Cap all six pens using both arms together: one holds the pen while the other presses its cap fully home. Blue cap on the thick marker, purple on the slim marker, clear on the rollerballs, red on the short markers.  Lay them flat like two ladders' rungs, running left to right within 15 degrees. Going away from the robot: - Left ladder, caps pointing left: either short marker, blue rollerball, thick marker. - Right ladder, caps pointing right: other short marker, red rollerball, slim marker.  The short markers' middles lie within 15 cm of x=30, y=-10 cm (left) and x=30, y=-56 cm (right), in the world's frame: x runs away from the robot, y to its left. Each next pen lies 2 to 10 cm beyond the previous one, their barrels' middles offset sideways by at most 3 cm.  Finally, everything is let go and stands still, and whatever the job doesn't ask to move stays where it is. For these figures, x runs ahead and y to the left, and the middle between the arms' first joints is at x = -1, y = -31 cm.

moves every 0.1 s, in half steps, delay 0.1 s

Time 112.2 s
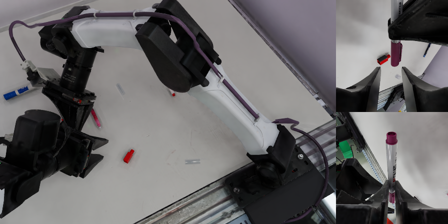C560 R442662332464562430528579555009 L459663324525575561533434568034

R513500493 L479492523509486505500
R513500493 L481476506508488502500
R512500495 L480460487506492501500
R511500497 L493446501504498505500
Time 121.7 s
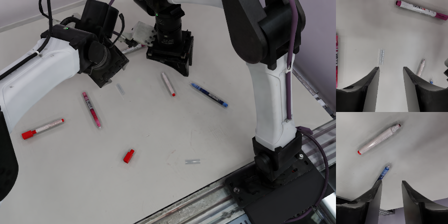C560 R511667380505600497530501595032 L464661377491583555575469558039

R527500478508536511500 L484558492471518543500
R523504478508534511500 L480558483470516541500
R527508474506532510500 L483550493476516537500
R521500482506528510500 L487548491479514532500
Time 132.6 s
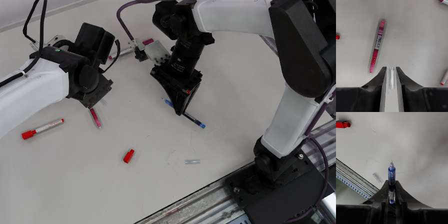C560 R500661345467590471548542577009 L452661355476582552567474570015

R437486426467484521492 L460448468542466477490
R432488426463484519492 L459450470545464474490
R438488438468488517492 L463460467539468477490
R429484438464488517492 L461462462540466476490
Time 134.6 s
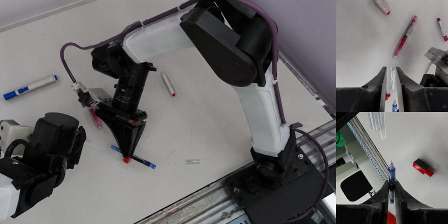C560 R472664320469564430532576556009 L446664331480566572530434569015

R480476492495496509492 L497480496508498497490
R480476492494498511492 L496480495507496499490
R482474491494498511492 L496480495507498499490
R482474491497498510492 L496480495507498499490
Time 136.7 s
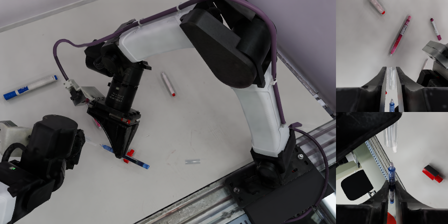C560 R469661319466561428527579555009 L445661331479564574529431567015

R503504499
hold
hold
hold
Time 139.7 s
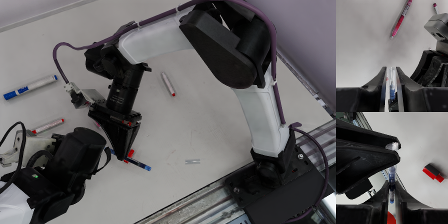C560 R470662318468562428528578556009 L455662326481564575530432566015

R391486567527504557492 L605512458479542471490
R412490551520502544492 L581508470484532478490
R432494539515502535492 L562506481489524483490
R433494537514502534492 L561506482489524483490
R448496529511502526492 L545502487491518486490
R460496524508502520492 L532500494494514490490
R470496518503502515492 L523498499497510494490
R477498513501502512492 L515498501498506495490
R481498510500502509492 L512496504497504496490
R486498509501502507492 L506496505
R490496506499502506492 L501496507499504497490
R496498503498502504492 L495496509499502497490
R500496500 L492496511500502500490
R505496498497502501492 L489494512500500500490
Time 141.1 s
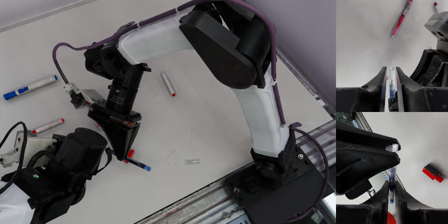C560 R470662318468562428528578556009 L455662325481564574530432567015

R505496498 L489494512
R503496499 L489494512
R503496499 L487494511
R502496501 L487494511
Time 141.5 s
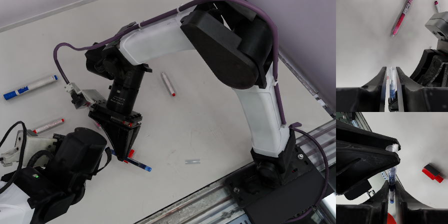C560 R470662318467562429527578556009 L456662325482564574531432566015

R503494499 L487494511
R503494499 L490494511
R504494497 L491494509
R505494496 L492494507
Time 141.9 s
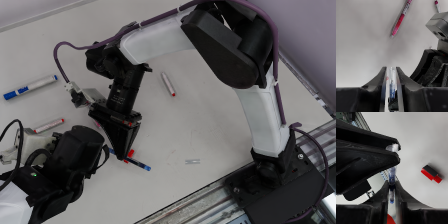C560 R470662319466562429527578556009 L455662326483565574531432566015

R505496496 L493496505
R505496494 L491496504
R504496493 L492496503
R504498493 L492498503
R504498493 L492498503
R505498494 L492498503
R505498494 L493498501
R505498496 L493498501
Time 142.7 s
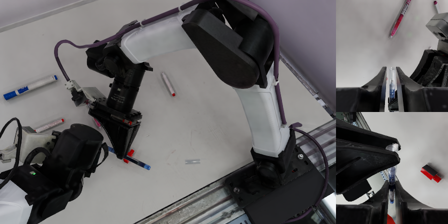C560 R470661319466562429527579556009 L455661327483565574531432566015

R505498496 L493498501
R505498496 L493498501
R505498496 L493498501
R505500496496500498526 L493498501
R505500496496500498526 L493500501
R505500496497500496523 L495500502
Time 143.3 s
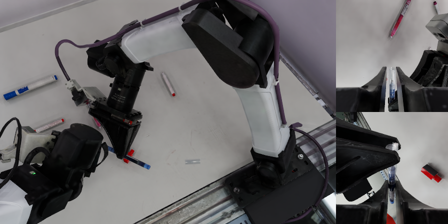C560 R472661318468560427530580553032 L452661328478563574529432567015

R489500508504500505500 L520502492499508497490
R479502514508500511500 L531506489496512495490
R478502516508500511500 L528506490497512494490
R479502514508500511500 L526506489496512495490
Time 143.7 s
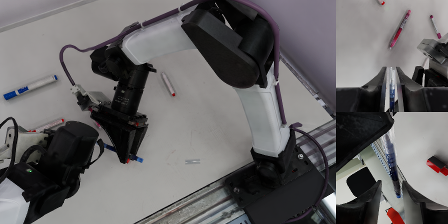C560 R473661317469560426532580551033 L451660328476562575529431567015

R489488530508500511500 L523506491496510495490
R500474543507500508500 L514504494497508496490
R524466549518500505500 L509504496
R553466546528500499500 L504502497
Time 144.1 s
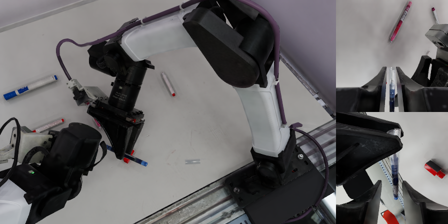C560 R471658321465560428526580554033 L453661327480564574530432567015

R577478529539496494505 L475502496490490502490
R590492518549490489505 L446500495482478504490
R598516506550486481500 L421498499473468504490
R598534506553484476500 L406492507470458505490
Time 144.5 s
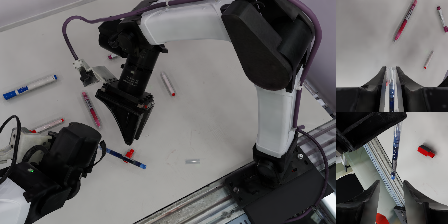C560 R479652325463572441523569569038 L450662327476568569528436572015

R596546503554480474500 L401494512467456503490
R593550499554478474500 L403506508461456505490
R588552496554474474500 L404518506457456505490
R583554501555474477500 L405520505455456504490
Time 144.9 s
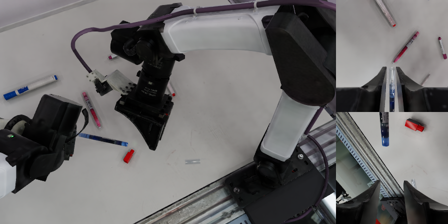C560 R491655323474586456520550585038 L437658332463576554511446583015

R577558504555472477500 L407516505456456502490
R571560506555472477500 L408514508456456502490
R565562509555472477500 L407514510456456502490
R560562511555472477500 L408518508454456501490
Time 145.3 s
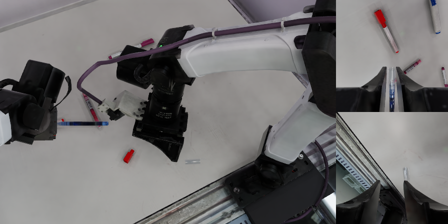C560 R501662319487595472509529595038 L425658338455583533493460591015

R552566516555472477500 L409520506453458500490
R544570519555474477500 L409520506452458497490
R529554522543484482500 L409522506450458496490
R518536525532494487500 L410526505448458495490
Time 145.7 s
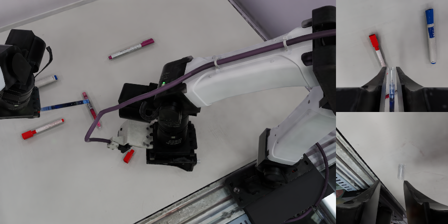C560 R508670317498600491492509599038 L412660347452587510474475593015

R510522528521504491500 L436524485456470497490
R512520524516506490500 L440532480459474497490
R515520519513506489500 L448534475461476497490
R516520517510504489500 L447528490468476497490
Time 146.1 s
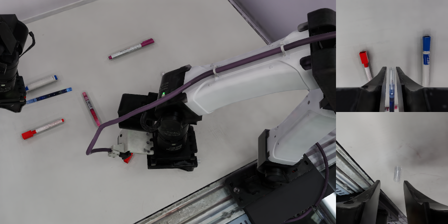C560 R507670319497600495492504600038 L403663351454589492462488592015

R518516514510504489500 L453544487473480500490
R513510509505502494500 L462548469476484499490
R506504505 L474542468479490501490
L479534480486492502490
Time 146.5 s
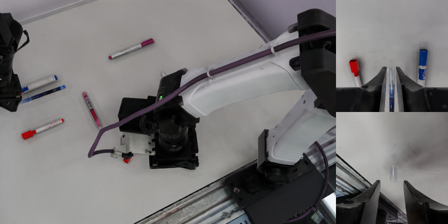C560 R509672321501600499494501600038 L398669353456588484456495590015

L480530483488492501490
L480530483490492502490
L481528485492492503490
L483530484492494503490
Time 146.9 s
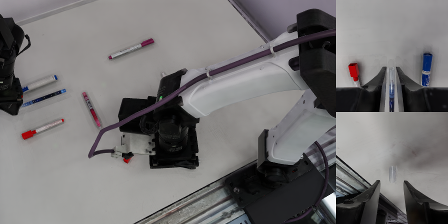C560 R509673321501600500494500600038 L398671353456588482456496590015

L484532483490494502490
L484536478488494501490
L483540476488494501490
L484536474487494502490
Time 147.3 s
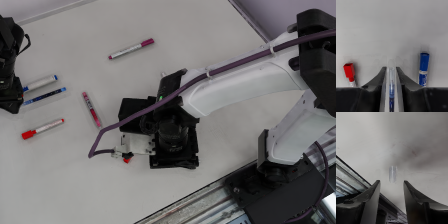C560 R509673321501600500494500600038 L398672354456588484456495589015

L484532474487494502490
L485526476488494501490
L486524475488494501490
L484524474487494502490
